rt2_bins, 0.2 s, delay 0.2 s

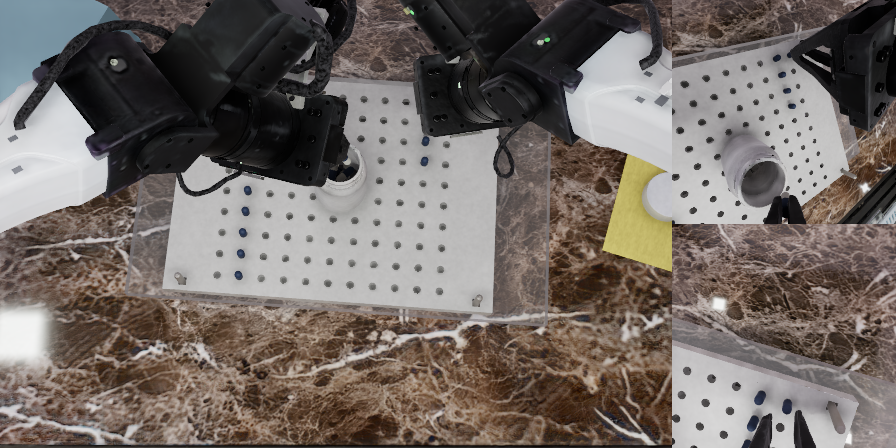R 351 -101 69, 33 15 -93, 18 -98 -9, 13. L 271 5 145, 14 -53 -84, -35 -82 46, 5. Camera 0 -4 875, 27 1 -96, 0 -100 -1

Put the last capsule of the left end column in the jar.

0 127 126 114 122 134 128 221 128 127 117 133 132 128 252
